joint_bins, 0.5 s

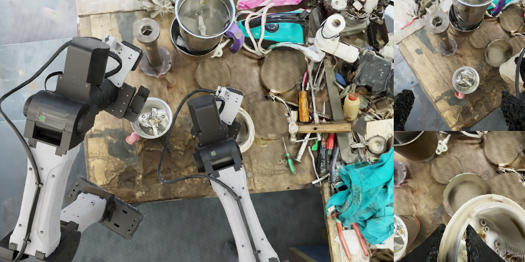R joints 48 110 89 -42 15 34, 346 87 218, 49 15 -86, 19 -98 -6, 24. L joints 13 77 100 -84 6 10, 277 277 405, 48 0 -88, 2 -100 1, 94. Camera 175 55 1188, 12 6 -99, 50 -86 1

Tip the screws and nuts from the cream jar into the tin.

122 161 188 108 77 158 0 128 128 128 128 128 128 255
